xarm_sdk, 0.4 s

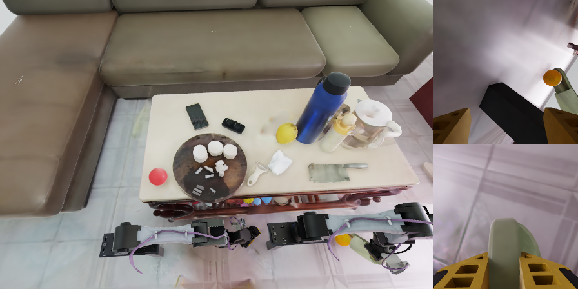R -90 -741 228, -40 -35 -85, -31 92 -24, 16. L 47 -217 71, 11 -79 -61, 43 -51 74, 55. Camera -107 -3 1290, 53 -3 -85, -6 -100 0
right.set_servo_cartesian([-90.4, -740.5, 228.0, -164.3, -28.2, -169.1])
right.set_gripper_position(148)
left.set_servo_cartesian([46.7, -217.4, 71.2, 129.2, 16.1, 21.0])
left.set_gripper_position(500)

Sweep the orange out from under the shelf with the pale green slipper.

right.set_servo_cartesian([-92.0, -749.9, 238.2, -160.5, -28.0, -169.8])
right.set_gripper_position(0)
left.set_servo_cartesian([46.7, -217.3, 71.2, 129.2, 16.2, 21.0])
left.set_gripper_position(507)
